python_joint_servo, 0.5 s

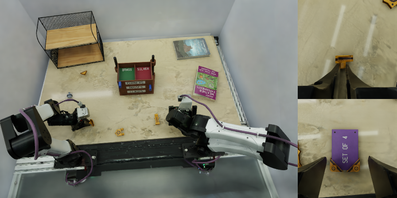R joints 59 45 18 -34 43 50, 166 -214 57, 75 -5 -66, -6 -100 2, 79. L joints 23 83 29 -45 49 101, 183 263 19, 19 -74 -64, -97 -25 1, 11. Camera -166 -35 902, 47 -3 -88, -8 -100 -1
right.servo_j([1.031, 0.784, 0.320, -0.602, 0.746, 0.878])
right.gripper.move(0.079)
left.servo_j([0.395, 1.442, 0.501, -0.778, 0.855, 1.767])
left.gripper.move(0.011)

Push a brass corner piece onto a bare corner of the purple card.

left.servo_j([0.112, 1.211, 0.574, -0.830, 0.572, 1.400])
left.gripper.move(0.000)
